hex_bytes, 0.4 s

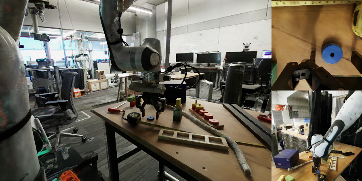R 59 269 626, -3 100 1, -90 -3 43, 63. Camera 280, -1 22 98, 100 3 0

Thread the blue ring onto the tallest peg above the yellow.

8138057FF8078117FABA5
